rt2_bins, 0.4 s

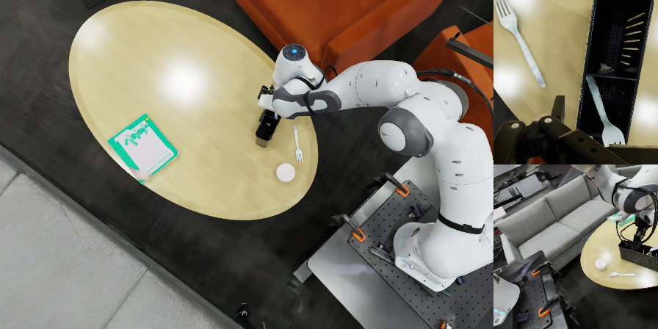R 655 -39 161, -5 17 -98, 90 43 3, 88. Camera 355 403 1536, 16 -15 -97, -70 -71 0

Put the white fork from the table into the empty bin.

0 90 132 119 88 104 161 4
